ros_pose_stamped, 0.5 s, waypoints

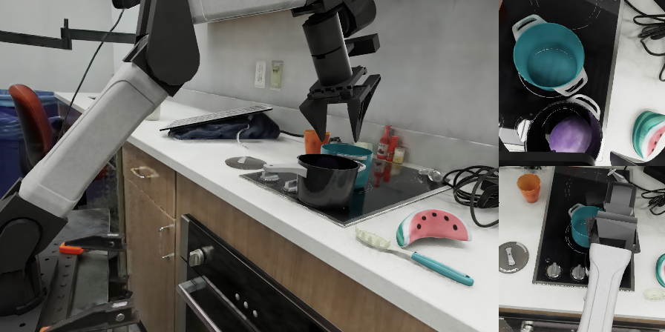R 496 64 134, 50 9 -86, 44 -88 17, 64. Camera 135 -426 234, 35 89 -28, 93 -35 7
pose: {position: {x: 0.4960, y: 0.0635, z: 0.1344}, orientation: {x: 0.933, y: 0.244, z: 0.262, w: 0.023}}
gripper: {position: 0.0636}

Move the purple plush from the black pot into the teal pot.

pose: {position: {x: 0.4917, y: 0.0662, z: 0.1436}, orientation: {x: 0.917, y: 0.298, z: 0.264, w: 0.025}}
gripper: {position: 0.0643}
